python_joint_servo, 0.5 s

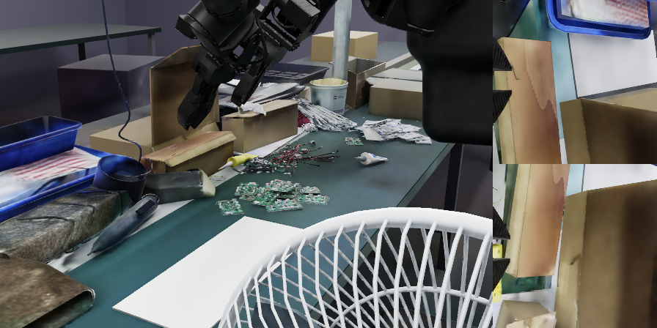R joints -97 -28 108 -120 -140 -7 -79, 459 -14 175, 55 -4 -84, 6 -100 8, 19. L joints 62 132 50 -121 140 10 54, 496 139 149, 50 -3 -87, -14 -99 -4, 19. Camera -206 1145 460, 46 -83 -32, -87 -49 0
right.servo_j([-1.701, -0.486, 1.891, -2.088, -2.447, -0.130, -1.382])
right.gripper.move(0.019)
left.servo_j([1.084, 2.296, 0.867, -2.117, 2.437, 0.171, 0.934])
left.gripper.move(0.019)

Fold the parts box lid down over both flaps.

right.servo_j([-1.774, -0.468, 1.965, -2.102, -2.491, -0.181, -1.336])
right.gripper.move(0.020)
left.servo_j([1.055, 2.268, 0.874, -2.165, 2.451, 0.174, 0.961])
left.gripper.move(0.020)
